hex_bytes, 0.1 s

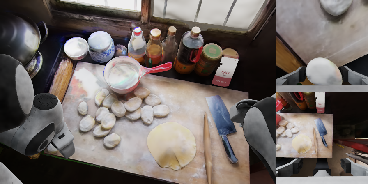R 332 570 181, 0 100 -1, 98 0 -20, 78. L -322 853 211, -19 96 -19, 72 1 -70, 64. Camera 889, 0 89 45, 100 0 0

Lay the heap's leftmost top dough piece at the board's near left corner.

80080080080080080000080F7F981D8257F47F72EC
